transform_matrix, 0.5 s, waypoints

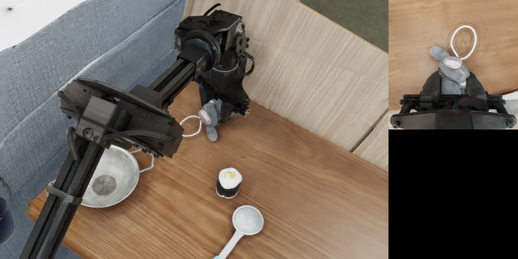R 478 87 20, -1 0 -100, 13 99 0, 31. Camera 46 -188 641, 48 36 -80, 60 -80 0
matrix: -0.992 0.126 -0.006 0.478 0.126 0.992 0.000 0.087 0.006 -0.001 -1.000 0.020; gripper: 0.031

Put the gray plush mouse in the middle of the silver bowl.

matrix: -0.994 0.113 -0.006 0.478 0.113 0.994 -0.004 0.087 0.005 -0.005 -1.000 0.032; gripper: 0.024
